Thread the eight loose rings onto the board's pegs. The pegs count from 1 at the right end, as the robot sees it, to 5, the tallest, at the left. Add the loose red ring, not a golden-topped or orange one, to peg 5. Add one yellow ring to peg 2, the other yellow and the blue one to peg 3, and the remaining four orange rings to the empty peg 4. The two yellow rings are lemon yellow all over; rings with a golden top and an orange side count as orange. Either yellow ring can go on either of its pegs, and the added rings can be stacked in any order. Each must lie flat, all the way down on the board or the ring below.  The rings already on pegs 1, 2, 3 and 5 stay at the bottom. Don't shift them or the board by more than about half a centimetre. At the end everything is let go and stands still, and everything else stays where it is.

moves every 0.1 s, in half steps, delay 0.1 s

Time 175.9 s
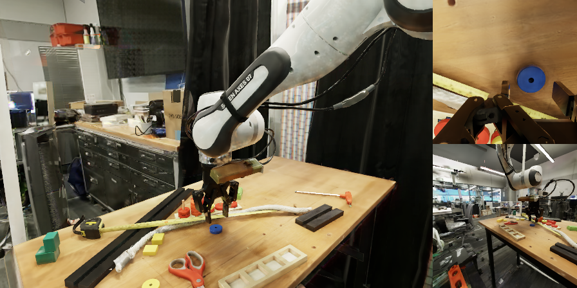C513 R499594415501600502417502445050e574474339

R492506496
R492506496
R492506498
R494506498
R496504500
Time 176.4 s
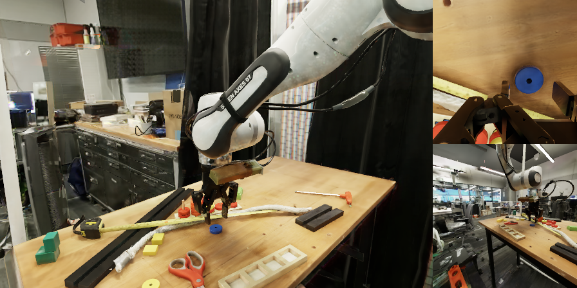C513 R498595414500600501416500446050e573474339

hold
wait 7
R500508500
R500516500
R500518500
R500522500
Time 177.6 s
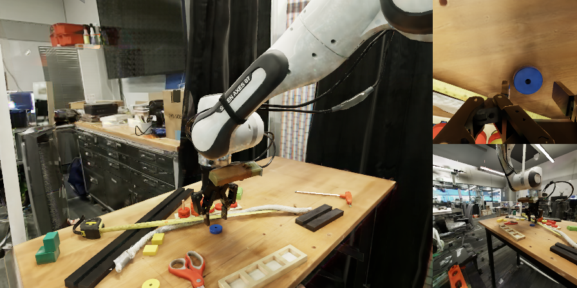C513 R497596414499600501416500446050e573474339

R500522500
R500518500
R500518498
R500518498
R500516498
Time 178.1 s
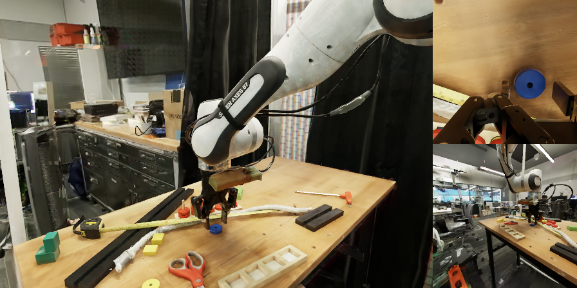C513 R497599414500600501416500446050e572476340

R502514498
R502510498
R502508498
R502506498
R502506498
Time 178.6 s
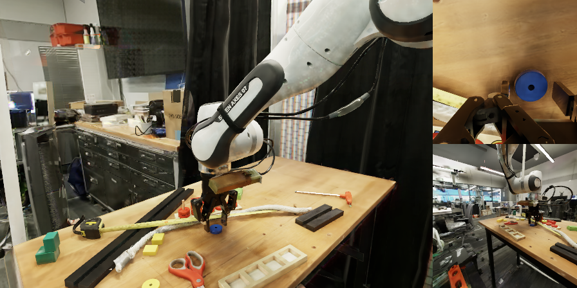C513 R497601415500600501416500446050e571476341

R502504498
R502504498
R502504496
R502502496
R502502496
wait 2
R500500498498500500460
R500500498500500500460
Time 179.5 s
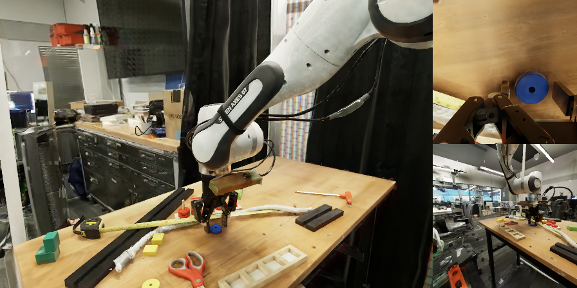C513 R497601414500600501416500446049e571476341

R500498500500500500460
R500498500500500500461
R500500500500500500464
R500500500500500500464
R500496496500500500464
